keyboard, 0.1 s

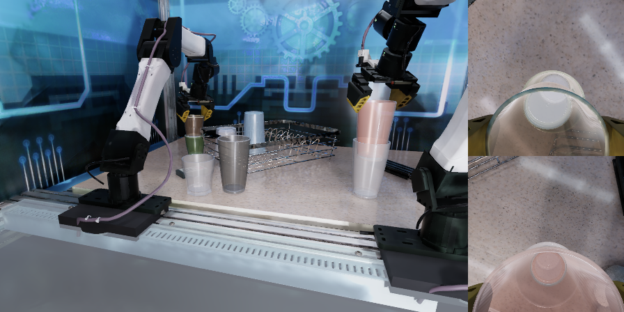R 333 75 702, -6 91 42, 99 0 15, 81. L -146 154 1064, -22 95 23, 81 5 58, 71. Camera 294, 0 27 96, 100 0 0

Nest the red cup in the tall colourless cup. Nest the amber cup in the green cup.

R> f2 x41 L> f3 x40
